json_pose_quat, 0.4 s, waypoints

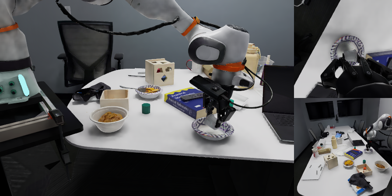R 564 -471 55, 0 14 -99, 13 98 14, 47. Camera -61 -921 449, 54 75 -38, 82 -58 0
{"arm": {"position": [0.564, -0.471, 0.055], "rotation": [0.004, -0.064, -0.996, -0.069], "gripper": 0.047}}

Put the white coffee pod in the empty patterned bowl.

{"arm": {"position": [0.564, -0.472, 0.036], "rotation": [-0.004, -0.069, -0.995, -0.069]}}
